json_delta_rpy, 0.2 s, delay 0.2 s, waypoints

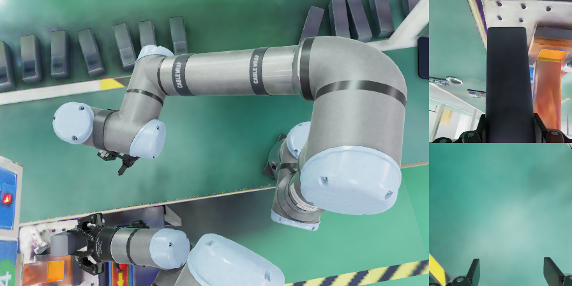R 435 -87 153, 1 -23 -97, 14 96 -23, 71. L 422 210 162, 79 34 -50, -48 86 -18, 50. Camera 107 63 1045, 12 -25 -96, -90 -44 0

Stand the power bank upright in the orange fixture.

{"right": {"position": {"x": -11.2, "y": -0.8, "z": -0.7}, "rotation": {"roll": -24.3, "pitch": 15.8, "yaw": -38.6}, "grip": 0.80}, "left": {"position": {"x": 38.9, "y": 98.8, "z": -21.6}, "rotation": {"roll": 10.7, "pitch": 2.8, "yaw": 2.4}, "grip": 0.12}}
